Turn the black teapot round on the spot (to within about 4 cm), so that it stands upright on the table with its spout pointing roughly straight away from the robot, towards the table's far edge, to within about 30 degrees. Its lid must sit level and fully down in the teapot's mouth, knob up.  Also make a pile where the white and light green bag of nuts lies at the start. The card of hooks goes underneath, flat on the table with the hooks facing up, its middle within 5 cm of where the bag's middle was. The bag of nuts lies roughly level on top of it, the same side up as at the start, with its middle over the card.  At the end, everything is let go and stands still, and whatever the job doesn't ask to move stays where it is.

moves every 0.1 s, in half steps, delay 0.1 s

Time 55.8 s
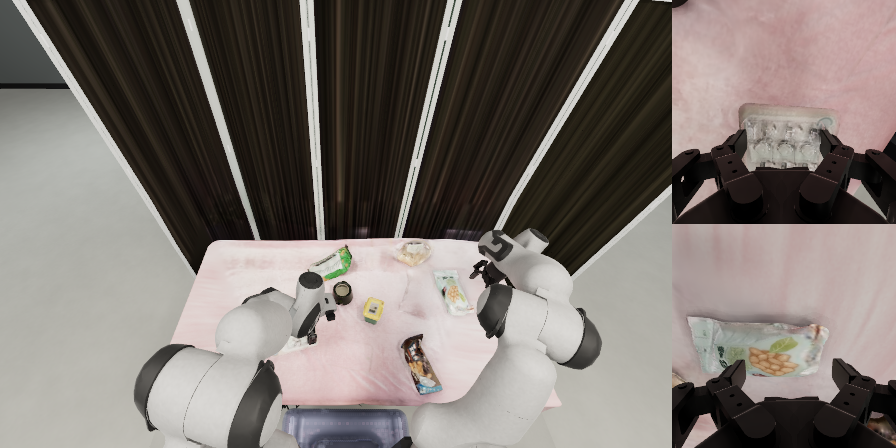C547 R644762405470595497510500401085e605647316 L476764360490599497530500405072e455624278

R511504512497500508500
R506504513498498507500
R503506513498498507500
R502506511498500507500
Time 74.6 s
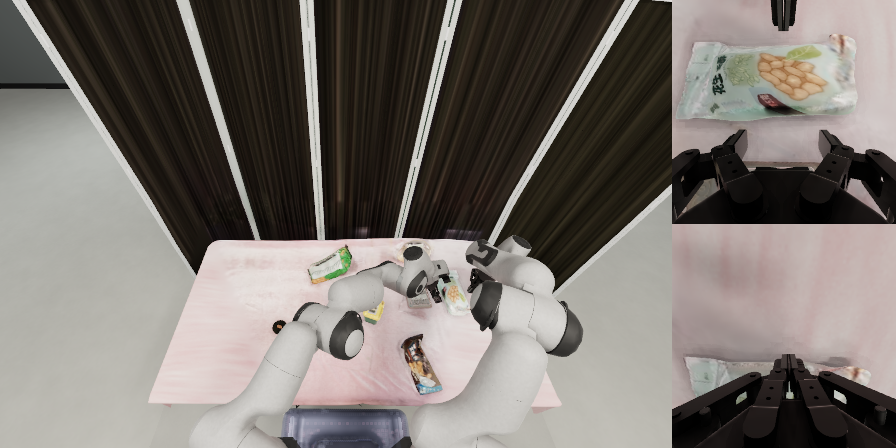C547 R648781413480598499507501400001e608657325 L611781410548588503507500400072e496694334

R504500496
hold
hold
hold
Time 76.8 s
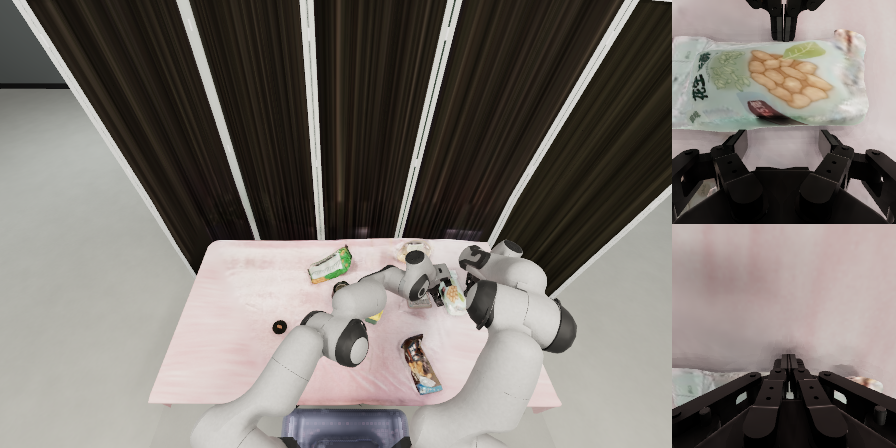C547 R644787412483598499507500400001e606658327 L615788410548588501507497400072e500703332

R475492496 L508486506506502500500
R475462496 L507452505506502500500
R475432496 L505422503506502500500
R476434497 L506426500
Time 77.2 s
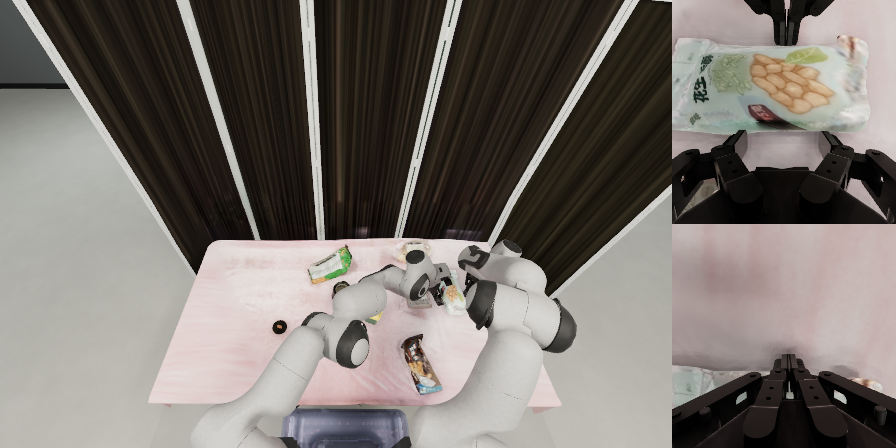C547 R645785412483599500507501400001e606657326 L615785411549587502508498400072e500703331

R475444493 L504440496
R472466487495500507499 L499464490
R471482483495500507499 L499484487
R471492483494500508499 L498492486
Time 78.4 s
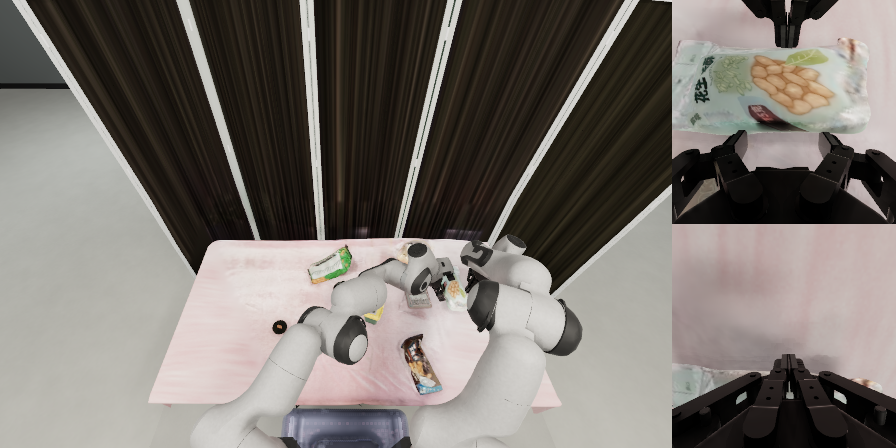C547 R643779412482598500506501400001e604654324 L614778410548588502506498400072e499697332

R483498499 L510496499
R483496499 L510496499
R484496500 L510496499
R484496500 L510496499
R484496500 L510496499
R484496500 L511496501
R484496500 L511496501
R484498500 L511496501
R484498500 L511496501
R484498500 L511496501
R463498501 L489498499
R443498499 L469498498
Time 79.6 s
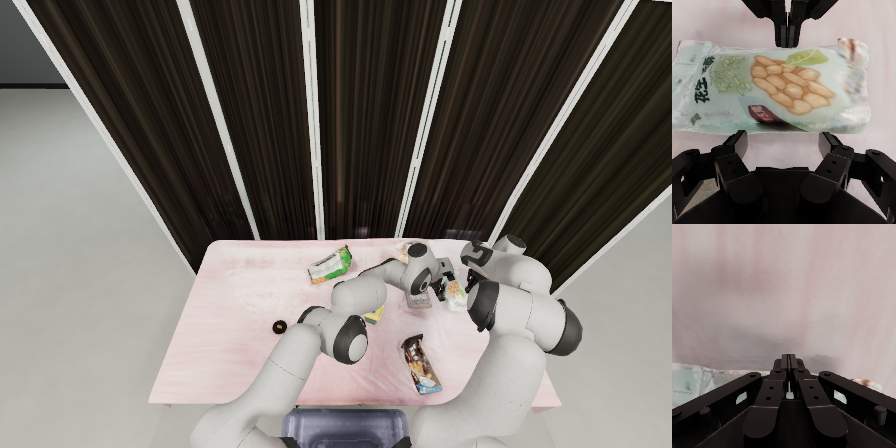C547 R643779411482598499506500400001e603653324 L614778410547588502506498400072e497695333

R415498501 L441496499
R394498501 L421494501
R382498500 L408490499
R380500497 L405486496504502496500
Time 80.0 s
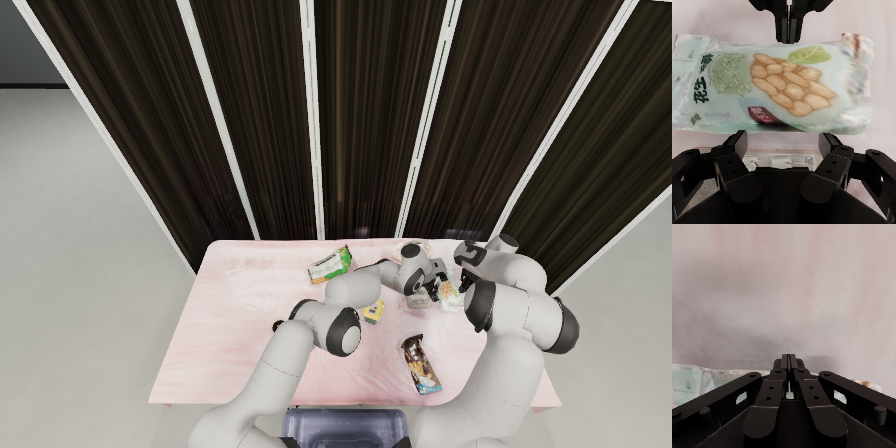C547 R631778412482598498507499400001e600651323 L601780411546589502508498400072e490687335

R408500493 L435484493505502493500
R413502492 L438482491505502493500
R413502492 L438482491505502493500
R431502494 L458484495505502493500
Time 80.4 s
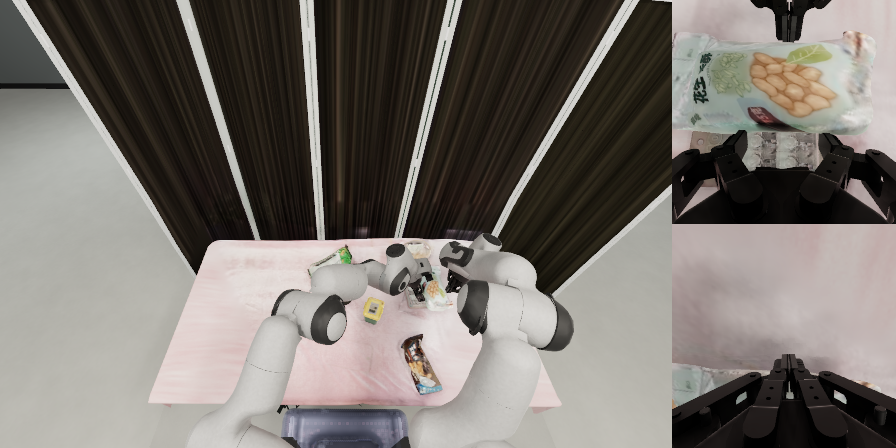C547 R620778411482598497508499400001e596648322 L591779410545589502508498400072e482679337

R421504498 L446486497505502493500
R414504499 L438488499505502493500
R431504500 L455490500503502492500
R446518502 L470506502503502492500
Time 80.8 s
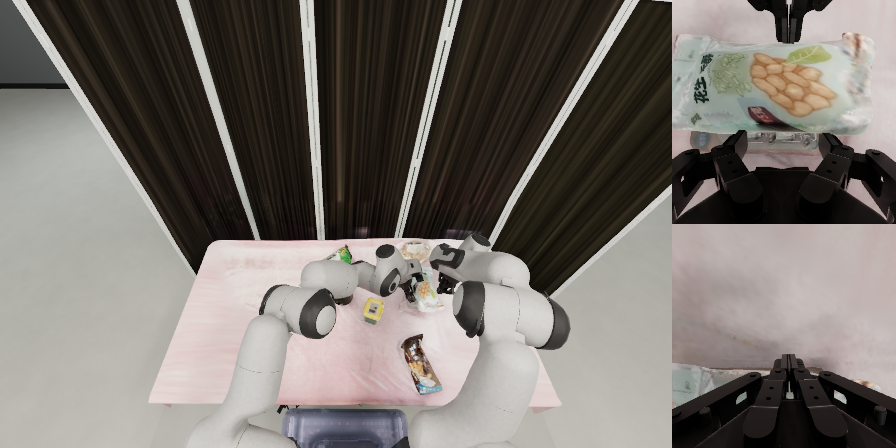C547 R610779410482598497508498400001e593646322 L581779409545589502508498400072e476674338

R464532505504502502499 L489520502503502492500
R481538506504504502499 L504526502505502490500
R490540509505504503499 L512526505505502490500
R509530516507504502499 L498516510503502492500
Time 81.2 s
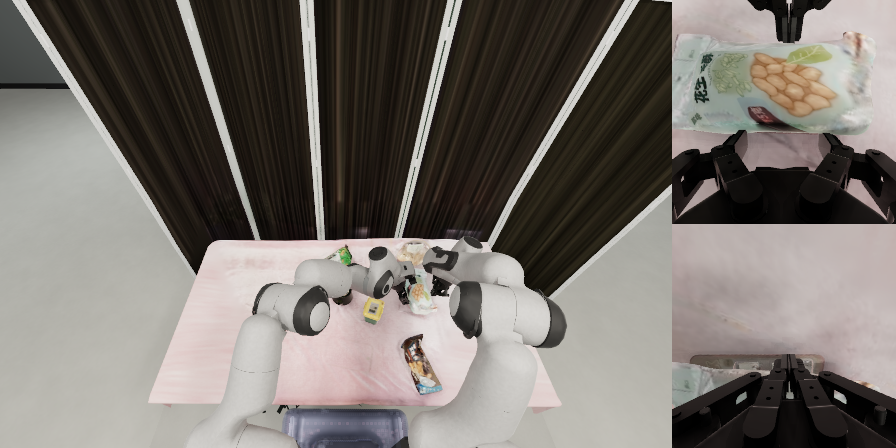C547 R606781409482598496508497400001e591646322 L577782408545589502507498400072e473672338

R527518521507504502499 L482508513503500492500
R538472525507502502499 L467460514503500492500
R551428527507502502499 L455418510502502493500
R548388527507502502499 L433384506
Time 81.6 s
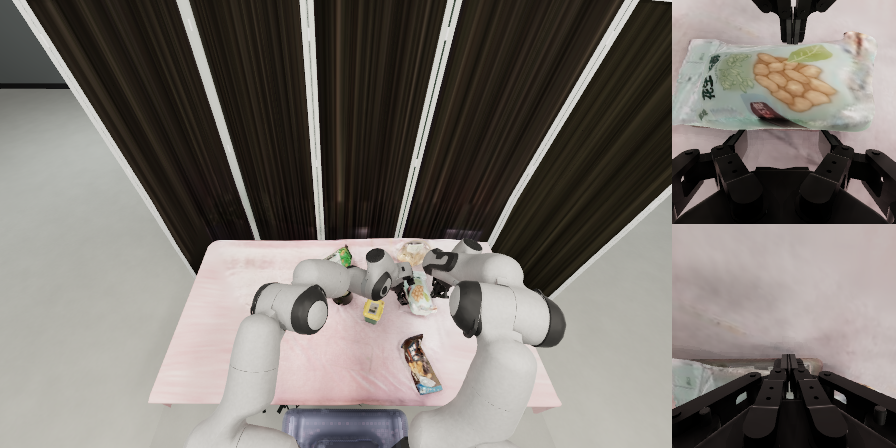C547 R608779409481598496507497400001e591644320 L575777409548587503508499400072e469668337

R544358525507502502499 L412368500
R536358519507500499499 L404394491500500503468
R527372516507500499499 L405428486498494507468
R525394513 L415458482497492508471
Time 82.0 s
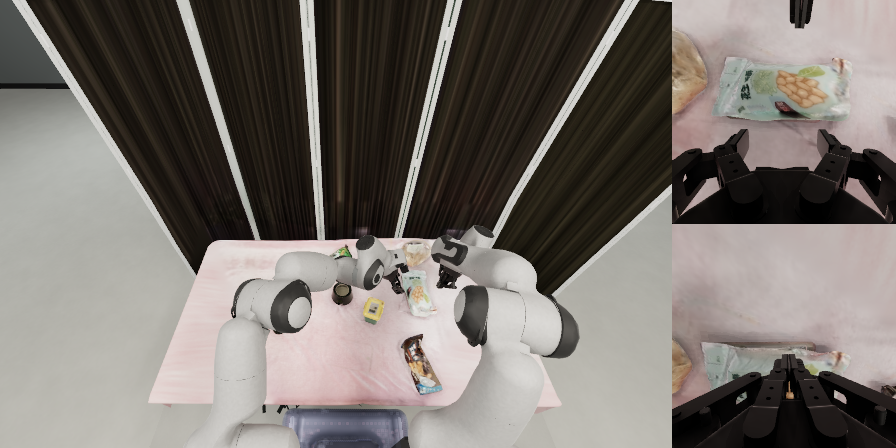C547 R609760410480598497508499400001e590639314 L566761411549587506511501401060e462659333

R525406513 L433484482494484508480
R525410513 L447496485491476508489
R527412516 L456500493491470508500
R530436516 L453502501494462511500
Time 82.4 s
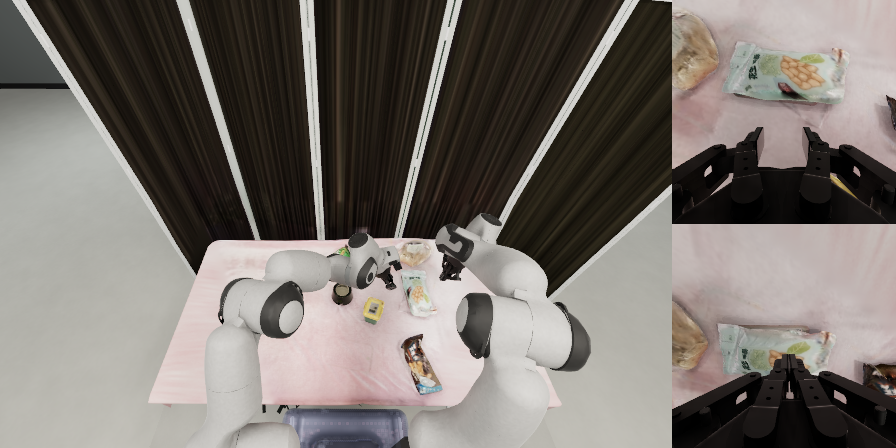C547 R608747409480598498508499400001e588635307 L558758409545589507520498402040e460652328

R532462517 L450502507495454512500
R532486517 L447504510495450512500
R533498519 L446504511495448512500
R533502519 L443504511495446512500
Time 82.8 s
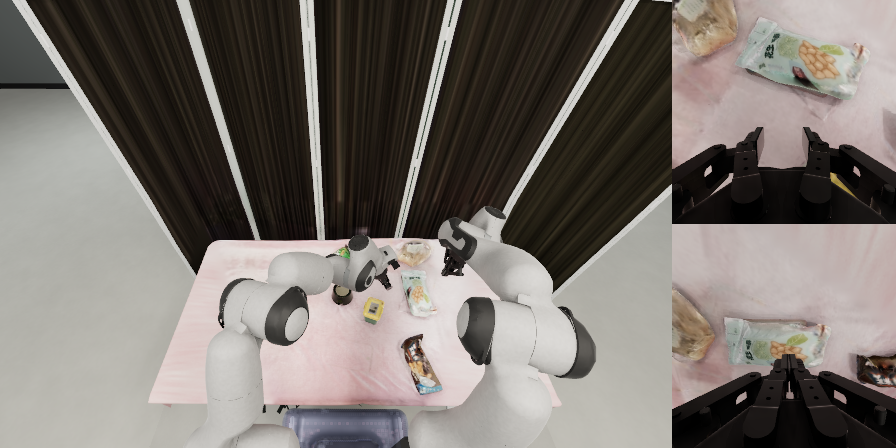C547 R608742409480598498508500400001e587633305 L552759410538592513542496409040e463648324

R530502519 L441504512496446514500
R522502518 L441504512496446514500
R510504515 L441504512496446514500
R504504510 L441506512496448514500
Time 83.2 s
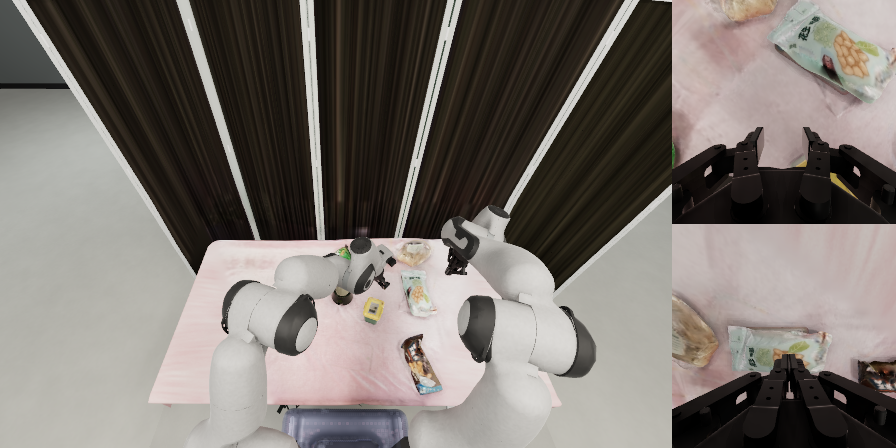C547 R612742411481598499506500400001e588634306 L546760411527594519565496424040e468645319

R498502504 L440506511495448515500
L440508511491448514500
R496498498 L439508509488448511500
R496496498 L439506509487448509500
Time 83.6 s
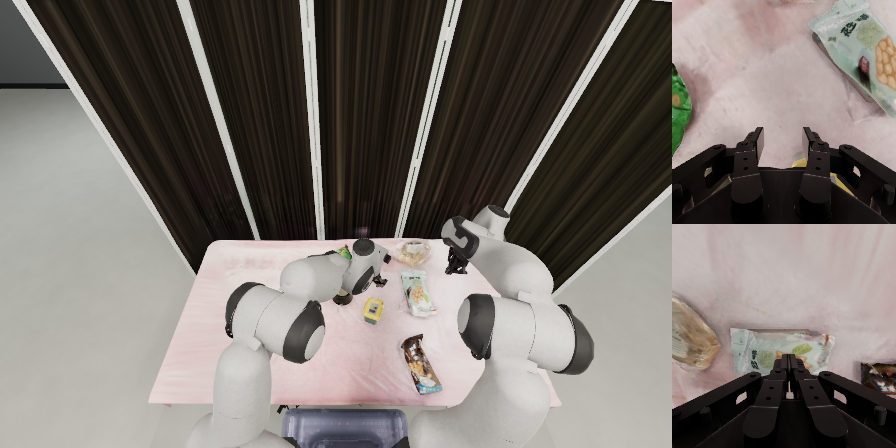C547 R612742412481598499506500400001e588635307 L538761412517596521585497447040e471643316

R496496498 L438506512487448509500
R496498498 L440506511485448508500
R496498498 L443506511485448508500
R497498497 L445506514484448506500
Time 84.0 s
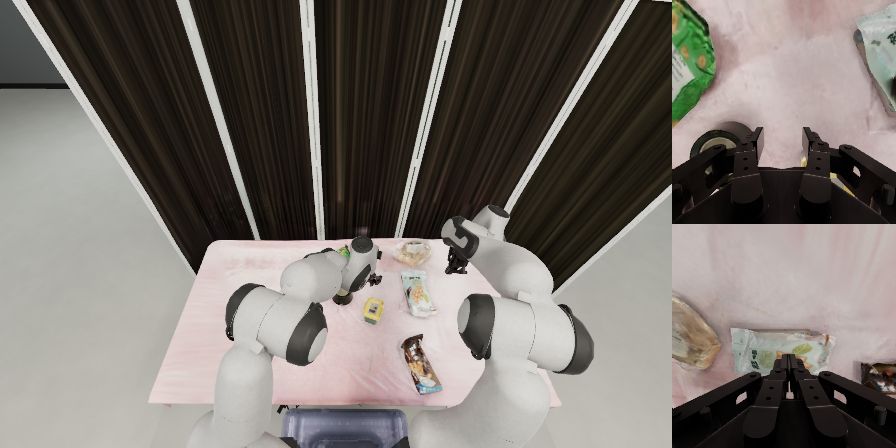C547 R612742412481598499507500400001e588635307 L531762412510598519595496468040e471642315

R497498497 L448504514484446506500
R500498497 L449504515484446506500
R500498497 L455506516483448505500
R500498497 L469504514487462503500
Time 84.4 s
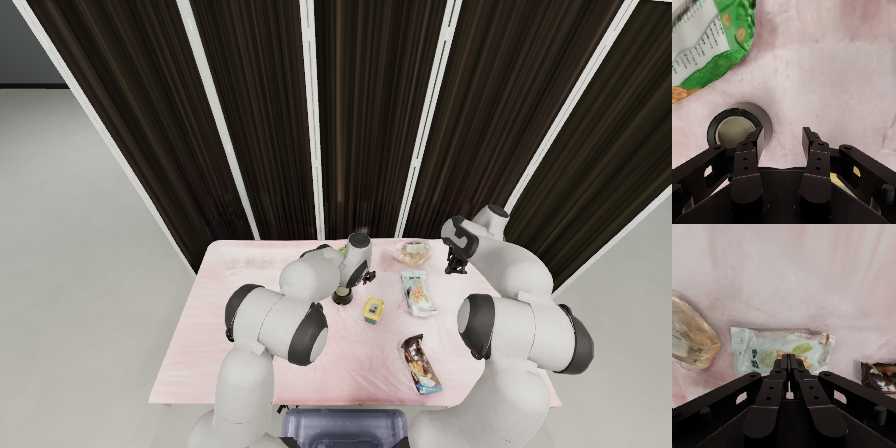C547 R612742412481598499507500400001e588635307 L523763413504599514600497494040e472642315

R500498497 L475508514489464502500
L478512514489466502500
L478516514487466503500
L484514515490476504500
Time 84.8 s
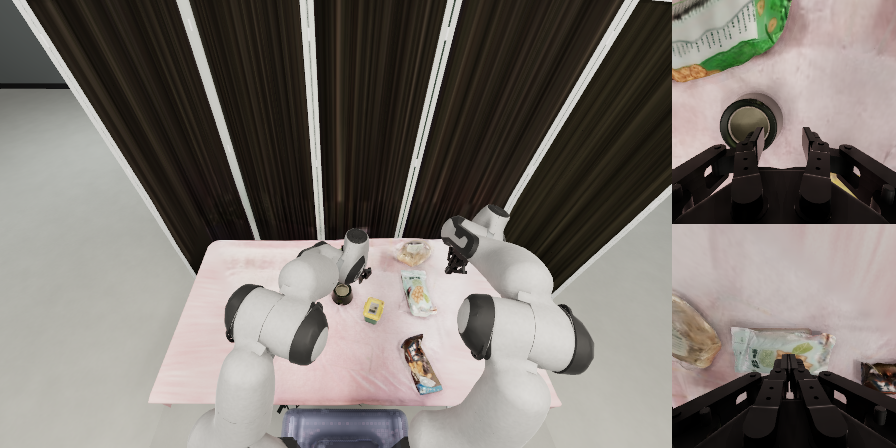C547 R612742412481598499507501400001e588635307 L519762412501600510599498511040e472642315

L488518516491478502500
R499500496 L491522516490476501500
R499502496 L489526515490474501500
R499502496 L488526516490474501500
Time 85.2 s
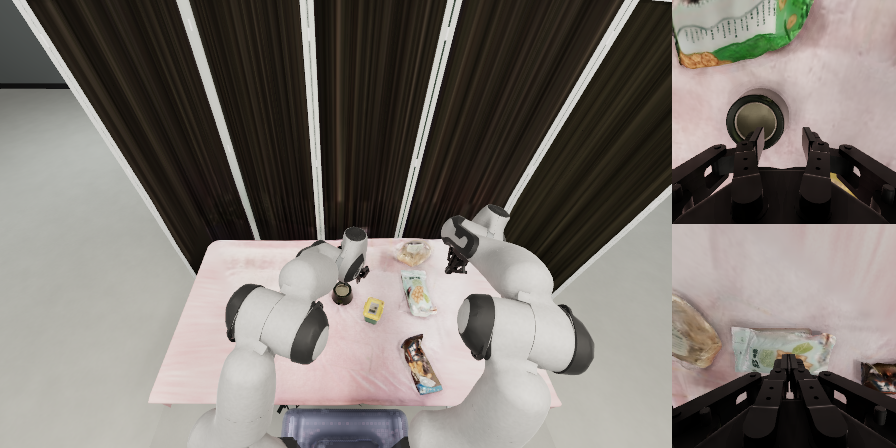C547 R612742412481598499507501400001e588635307 L517764413500600506597499524040e472643316

R499502496 L492522518491482502500
L495518518493488501500
L499514517496494501500
L500510516496496501500
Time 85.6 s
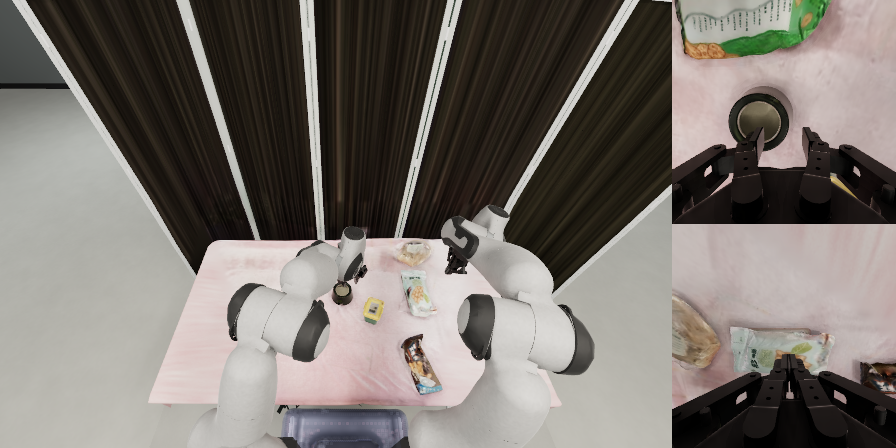C547 R612742411481598499507500400001e588634307 L517765413500600505596499529040e473644317

L499510514
L499510514
L499510514
L499508511
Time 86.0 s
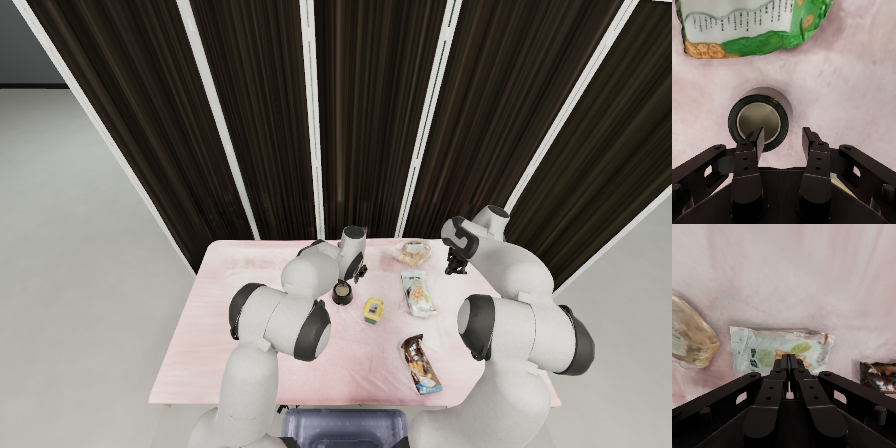C547 R612742411481598499507500400001e588634306 L516766414499600504595500531040e473645317

L500506506
hold
hold
L499496499
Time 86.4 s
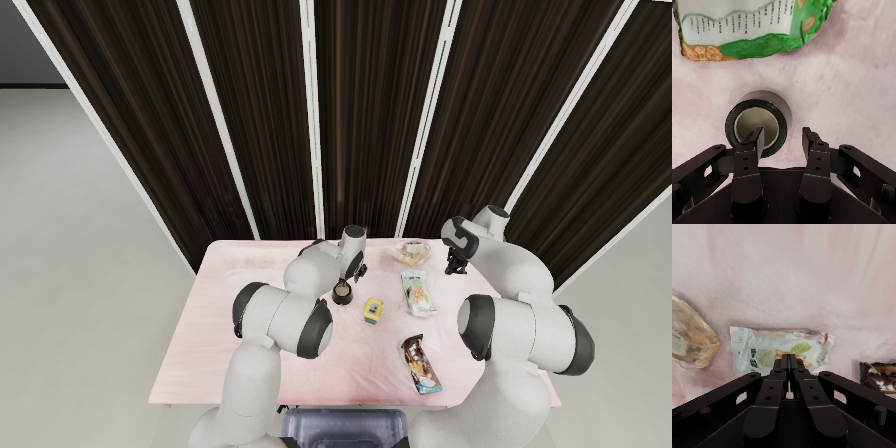C547 R612742411481598499507500400001e588634306 L517767415499600503595500531040e474646319

L499496499
L497496497
L497496497
L497496497
L497496497
L499498496
L499498496
L497502497499494499500
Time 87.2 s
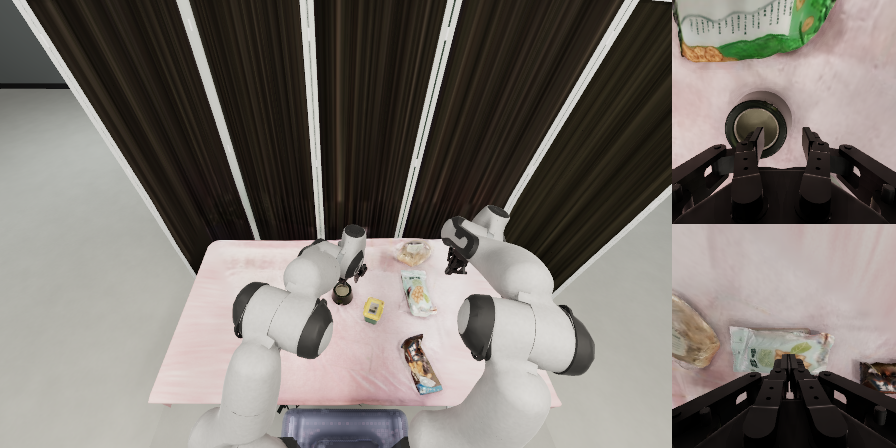C547 R612742411481598499507500400001e588634306 L517767415499600503595500531040e474646319

L496508496496488498500
L495514497496482498500
L494520500496478498500
L496524501494474500500
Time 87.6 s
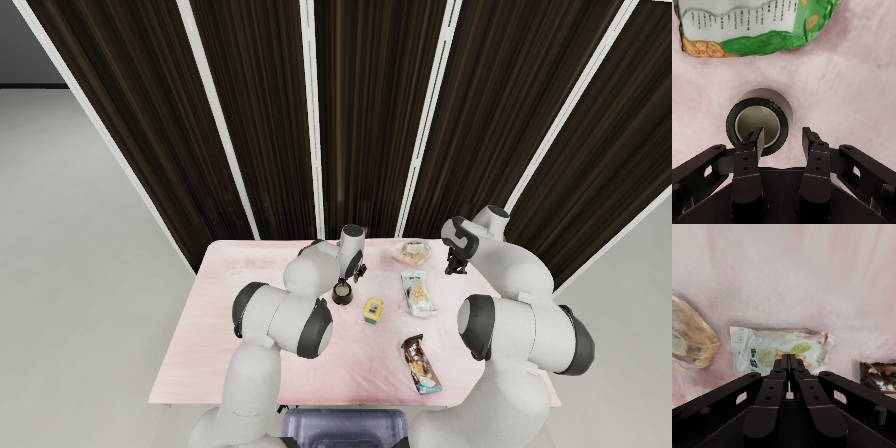C547 R612742411481598499507500400001e588634306 L516767414500600501594499535040e474647319

L499524501497480500500
L501520504499486501500
L502516506500490500500
L504512507500492500500
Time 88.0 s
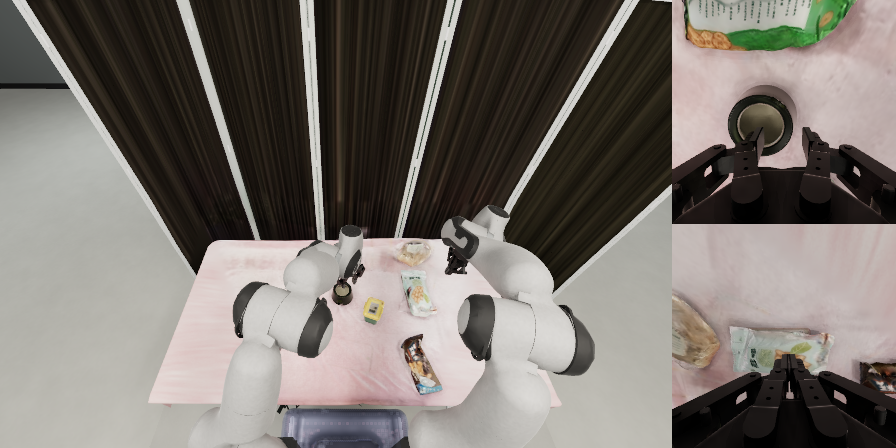C547 R612742411481598499507500400001e588634306 L515769414500600499592500540040e474647319

L504510507501492501500
L504510507501492501500
L504510507
L504508507
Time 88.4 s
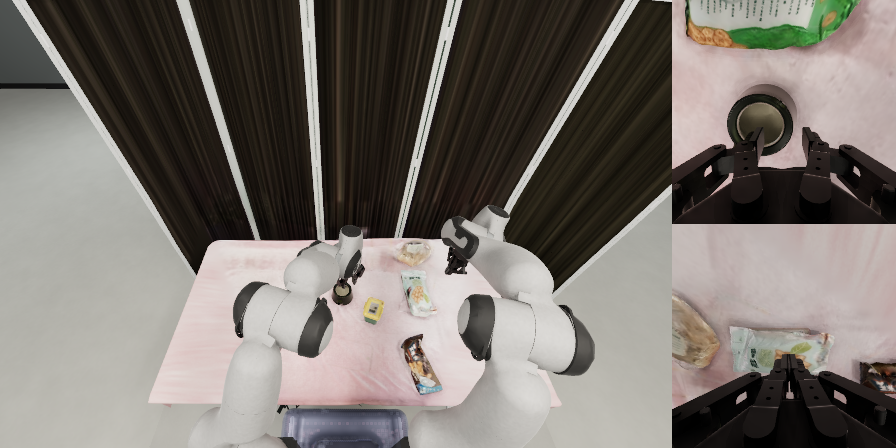C547 R612742411481598499507500400001e588634306 L515769414500600499590500543040e474647320

L504506507
L502502506
L501500504
hold
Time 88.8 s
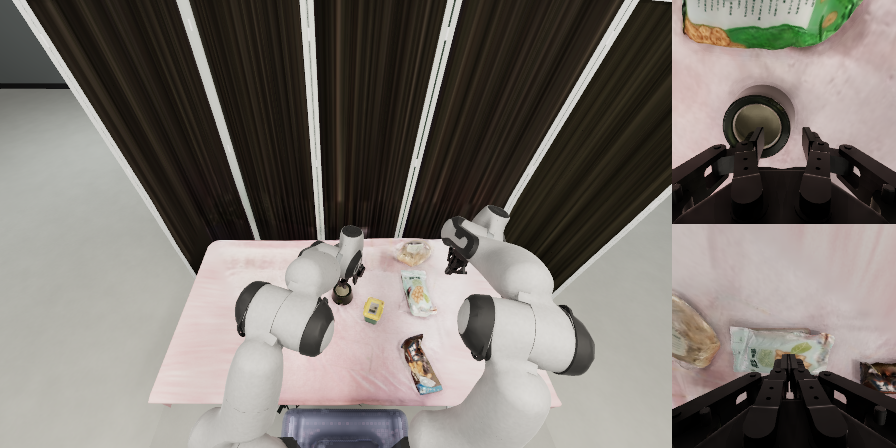C547 R612742411481598499507500400001e588634306 L516770414500600499590500544040e475648320

hold
hold
hold
hold
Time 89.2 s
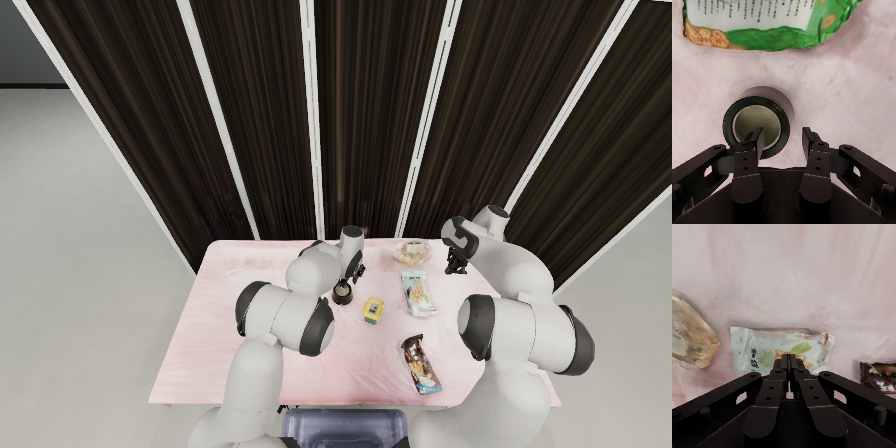C547 R612742411481598499507500400001e588634306 L516770415500600500590500544040e475649321

L501524504
L504550510
L504554510
L504548507
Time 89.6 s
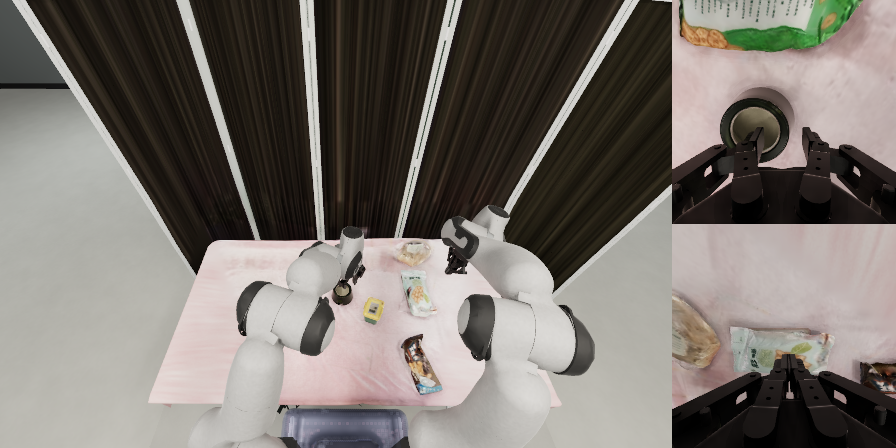C547 R612742411481598499507500400001e588634306 L516774415500600500590500544040e475650322

L504534507
L504520507
L502508506500500500460
L502502506500500500460
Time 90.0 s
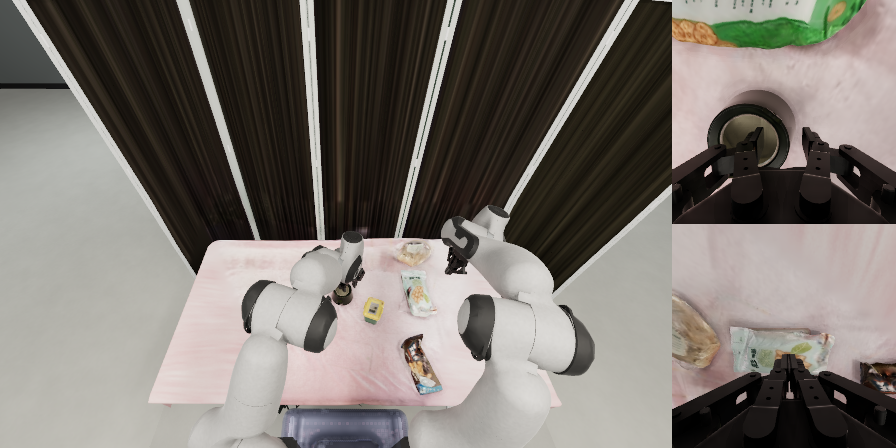C547 R612742411481598499507500400001e588634306 L516779415499600500590501544037e476652324

L501500504501500499463
L503500503500500500472
L501502501500500500481
L499504499499500499485
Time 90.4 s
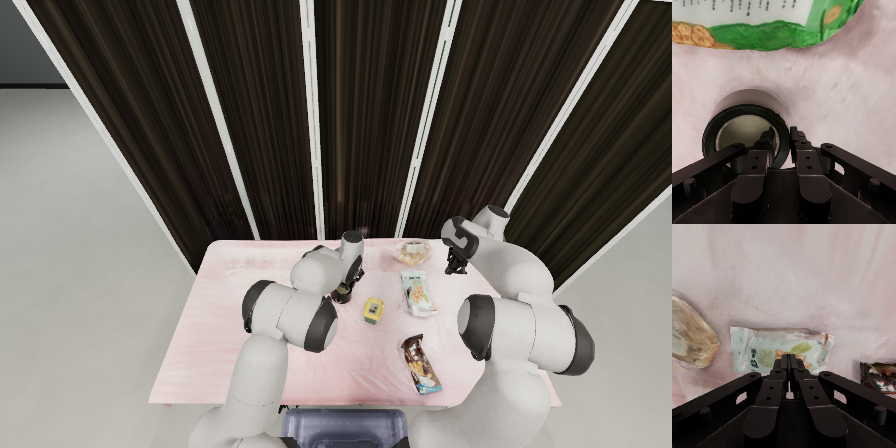C547 R612742411481598499507500400001e588634306 L516778416500600500590500543015e476653324

L499504499499500499485
L499504499499500499485
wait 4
L499476499
L499448499
L494448490499518499490
L490448480499534499490
L488452468497550500490
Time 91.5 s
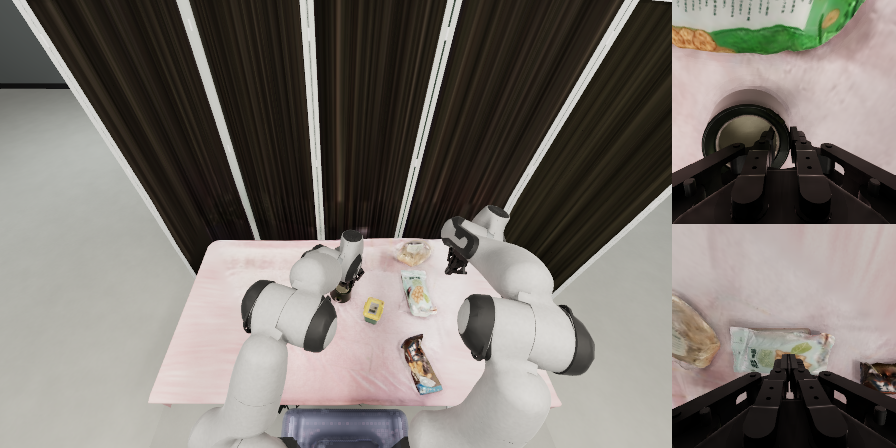C547 R612742411481598499507500400001e588634307 L516776417500600501592500539015e476652324

L481458458499556501490
L477462450499560501490
L476464449499560501490
L476464449500562500490
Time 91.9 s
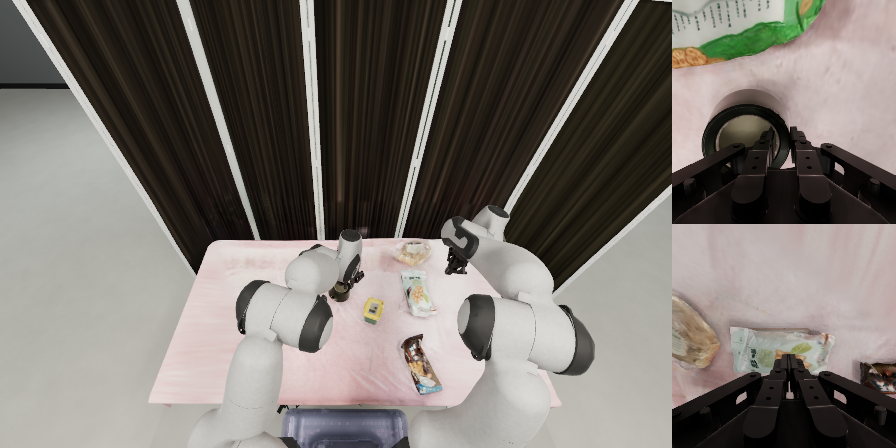C547 R612742411481598499507500400001e588634307 L514775412500600499600500510015e473649322

L475464450501562501490
L480466462503584500490
L486466472504608499490
L491468481504624499490
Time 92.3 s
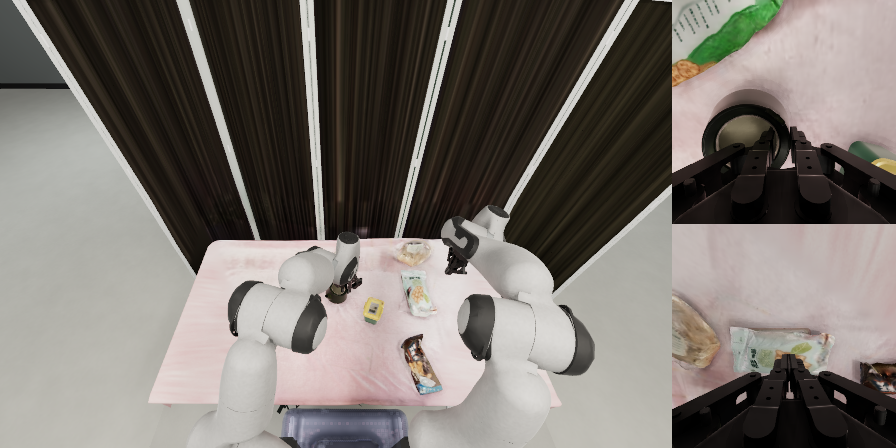C547 R612742411481598499507500400001e588634307 L512774409500600498595499468015e469647321

L494472487504632499490
L495474488504636499490
L495474488504638499490
L495476488504638499490
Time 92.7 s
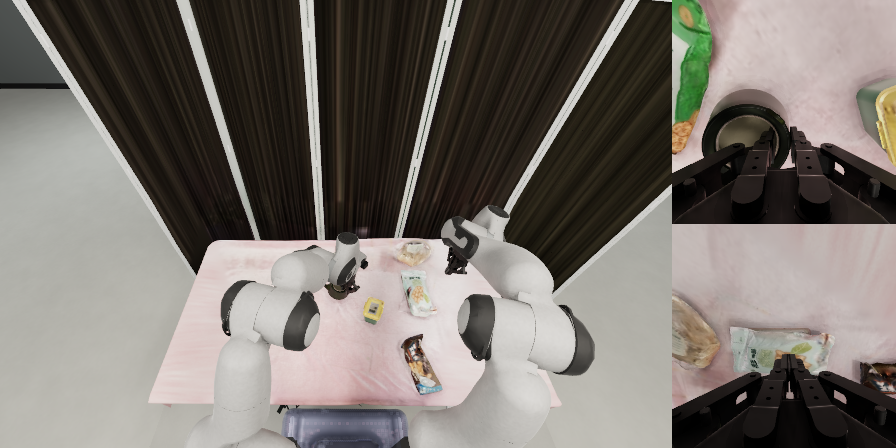C547 R612742411481598499507500400001e588634307 L512773408500600498561498421015e466646322

L495476488504638499490
L496478490504638499490
L496480490503638500490
L489482491503616500490
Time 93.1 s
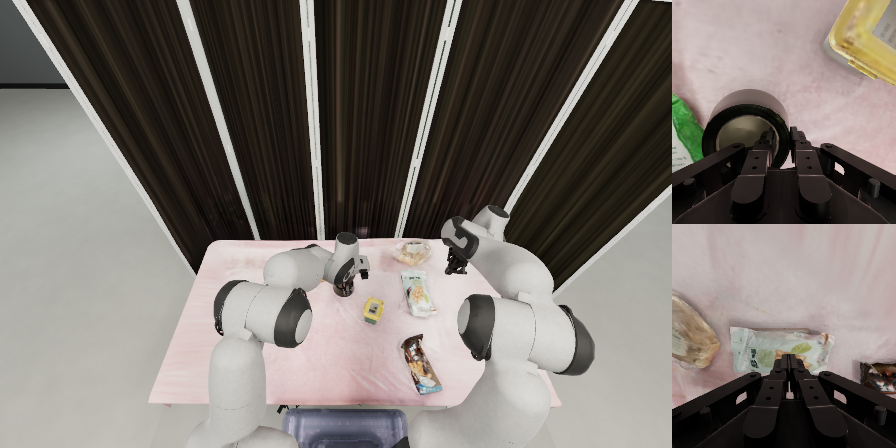C547 R612742411481598499507500400001e588634307 L512772408501600499489499401015e461646322

L481486490503594500490
L472488490501576501490
L468490488501568501490
L468490488503566503490
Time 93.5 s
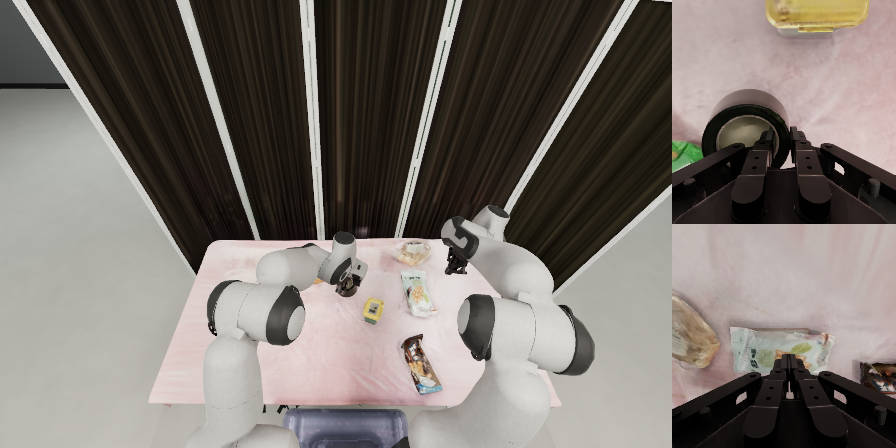C547 R612742411481598499507500400001e588634307 L509772408501600499456499410015e458646323

L468488488503564503490
L470488487504564502490
L470486487503564500490
L478500487504548502490
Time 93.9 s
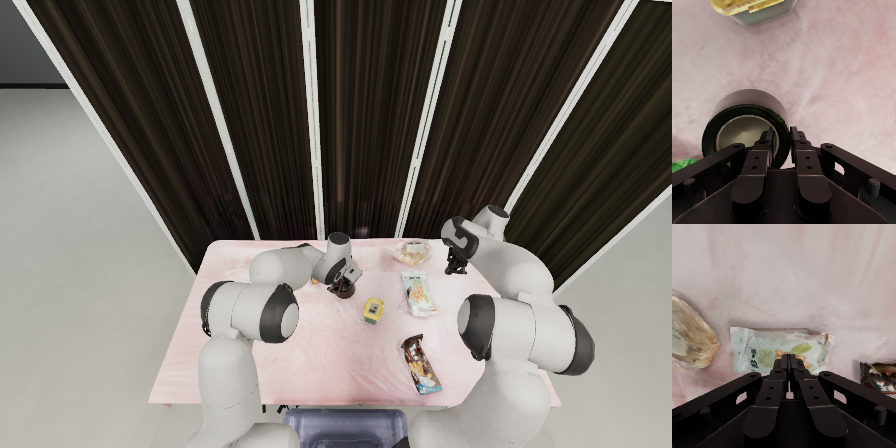C547 R612742411481598499507500400001e588634307 L503773408501600498430499428015e455646323

L487514488504530502490
L498518489504518502490
L504516489503512500490
L505512493503510500490
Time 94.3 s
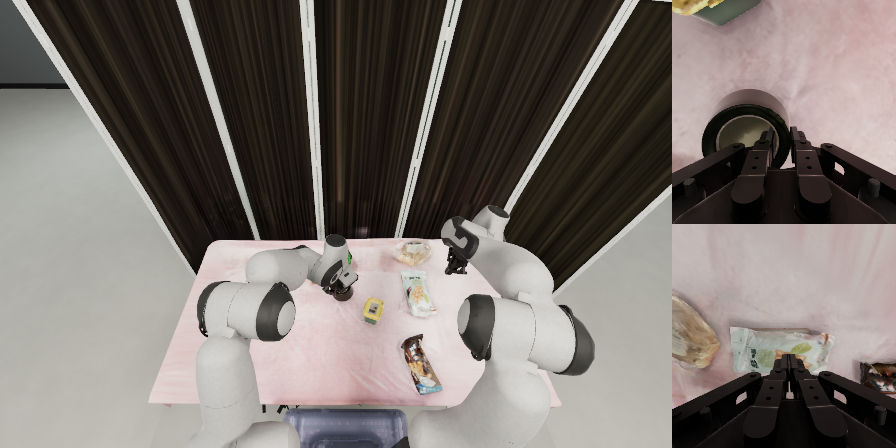C547 R612742411481598499507500400001e588634307 L502776407500600498426499433015e454646324

L503508497506510500490
L501502499506508500525
L501496499504508502525
L499492499504508502525
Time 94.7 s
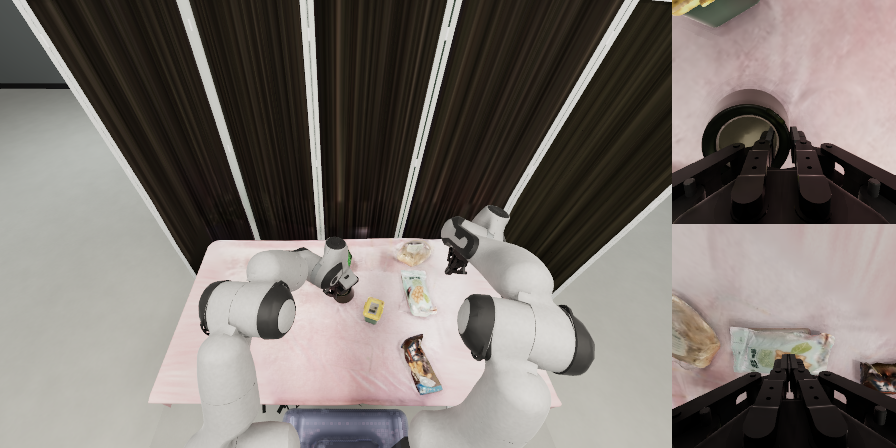C547 R612742411481598499507500400001e588634307 L503778407501600498425499434023e453647325

L497492497505508503516
L497492497505508503508
L497492497504508502500
L498492494503506503500
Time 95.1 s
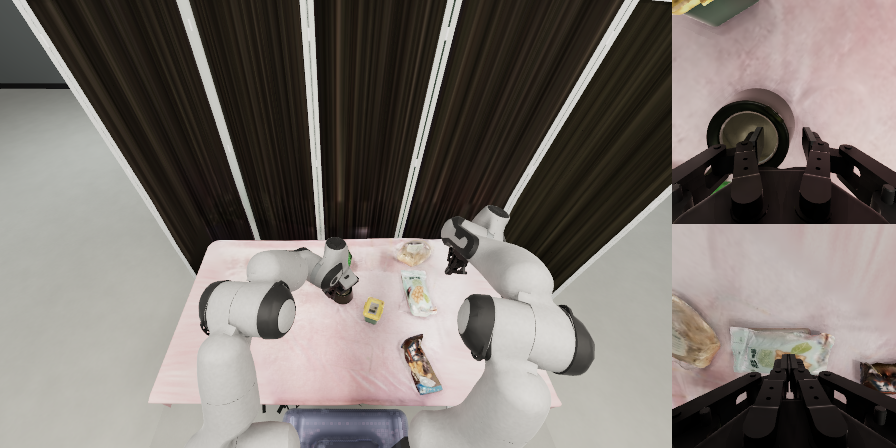C547 R612742411481598499507500400001e588634307 L503778407501600499424500435040e454647325

L498494491
L498494491
L499494493
L499494496
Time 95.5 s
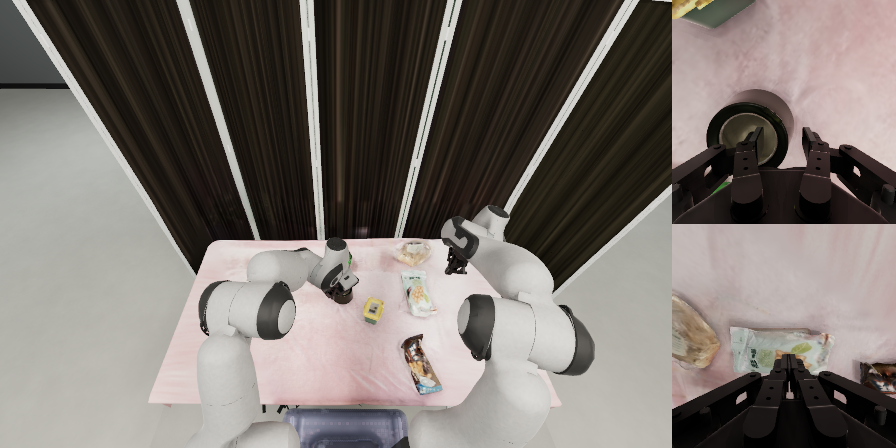C547 R612742411481598499507500400001e588634307 L503778407500600500423500436040e454647324

L497496500
L497454500
L499410501
L499416499
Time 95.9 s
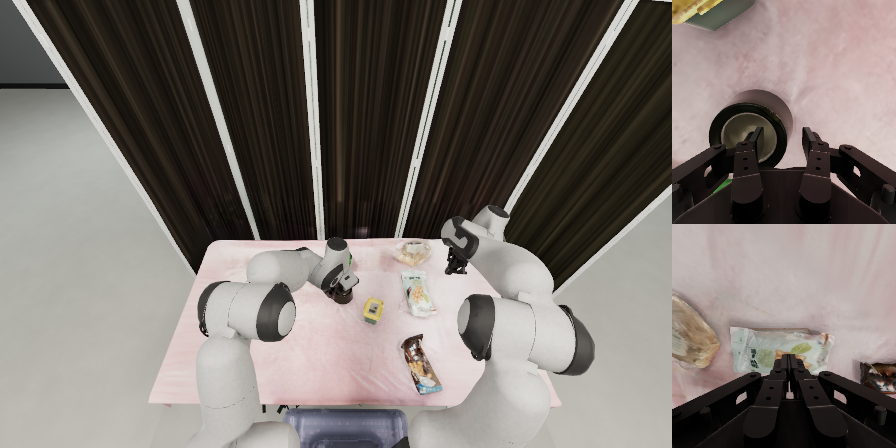C547 R612742411481598499507500400001e588634307 L503774407500600501423501437040e454645322

L499434493
L498466489494498500500
L500494484492498497500
L500508484492498497500
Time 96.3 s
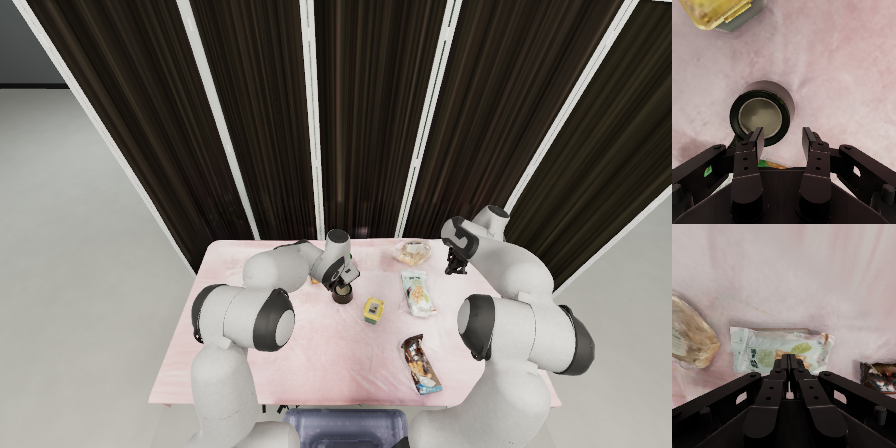C547 R612742411481598499507500400001e588634307 L502765408498600504422501437040e454641317

L501508486490498495500
L502506493492498497500
L504502499
L505502503
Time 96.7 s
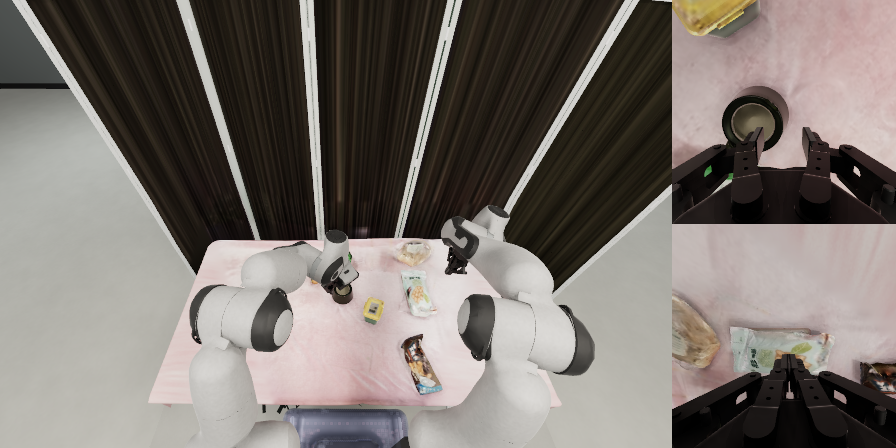C547 R612742411481598499507500400001e588634307 L502766406499600500423500436040e454641317

L508502506
L507502507
L505500509
L501500507
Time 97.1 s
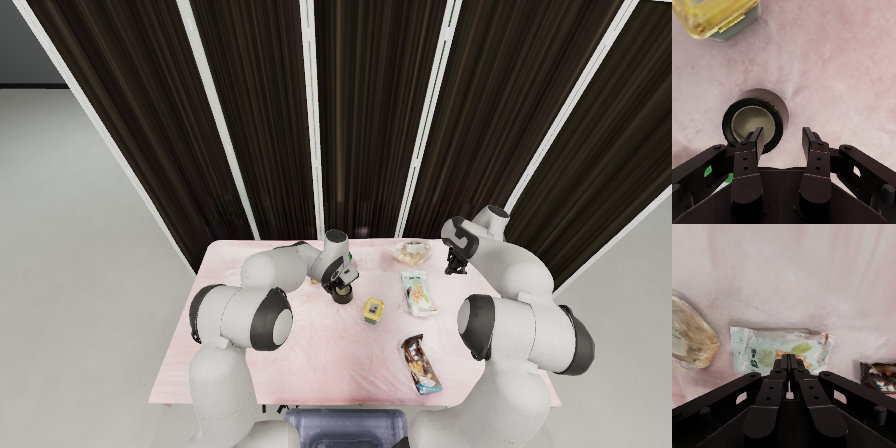C547 R612742411481598499507500400001e588634307 L502766406500600499423500436040e453641318

L501500504
hold
hold
hold
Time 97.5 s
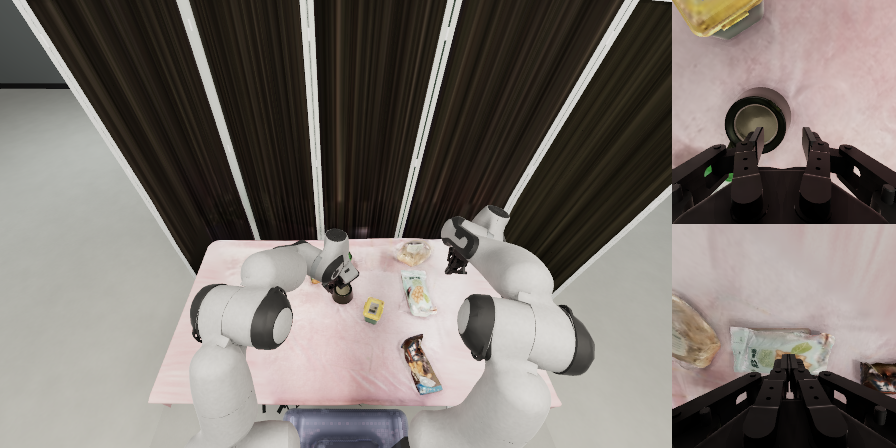C547 R612742411481598499507501400001e588634307 L503766406500600499423500436040e453641318

hold
L473502484501494501500
L447504470501488501500
L427504460501484501500
L410502449503480500500
L404498443506478500500
L409496442507478502500
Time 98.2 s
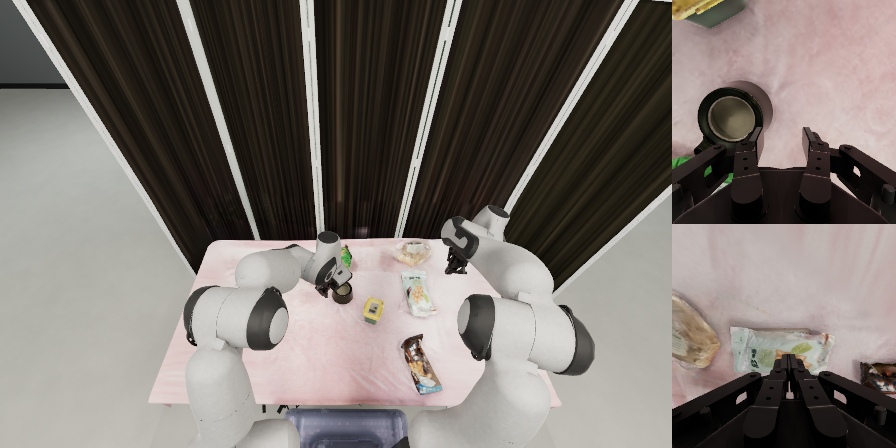C547 R612742411481598499507501400001e588634307 L491768401501600496430498429040e450639315

L409494439507478502500
L407494438507478502500
L412494439508478503500
L407496441508478503500
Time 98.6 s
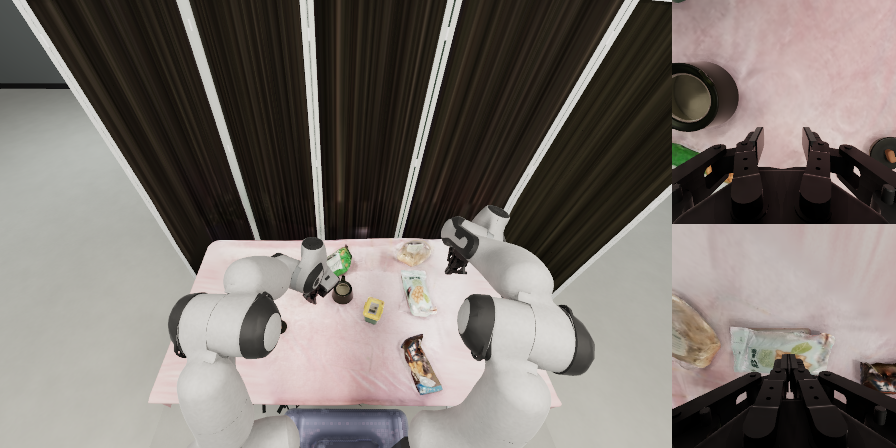C547 R612742411481598499507501400001e588634307 L481769396501600496436497423040e448635310

L406496439508478503500
L410496441508478501500
L407498441508478501500
L406498439508478503500
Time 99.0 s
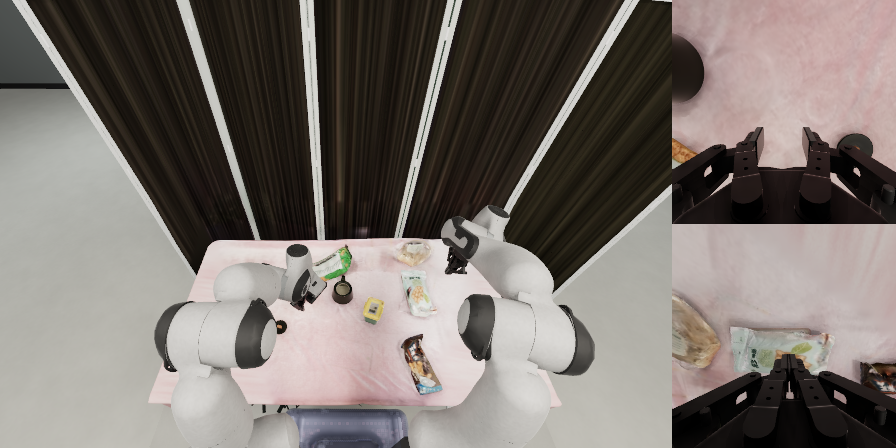C547 R612742411481598499507501400001e588634307 L467770388501600496446497416040e447632303

L410498441508480503500
L409498439508480503500
L414500442508480503500
L420500446508480503500
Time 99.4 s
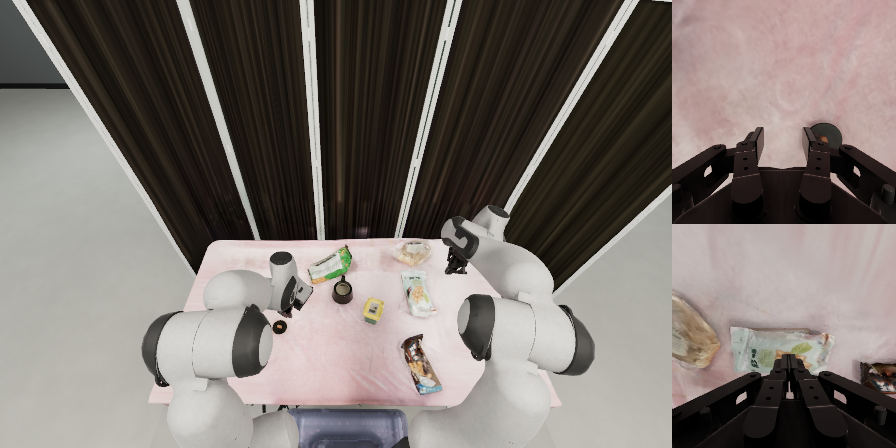C547 R612742411481598499507501400001e588634307 L457771382501600496454497411040e446630299

L435498454507484502500
L451508463507486502500
L465516472507488502500
L474522477508488503500
